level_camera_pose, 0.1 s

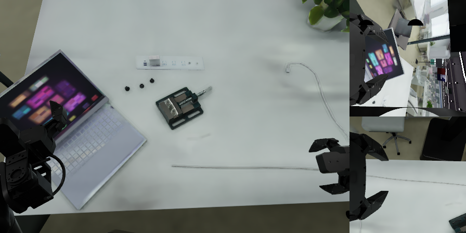R 527 732 132, -1 100 0, -8 0 100, 108. L -341 592 257, -41 43 80, 89 0 45, 108. Camera 852, 8 92 39, 100 -8 0
R632683283499600500492500600108 L415648314459543580589500545108

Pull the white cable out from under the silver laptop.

done
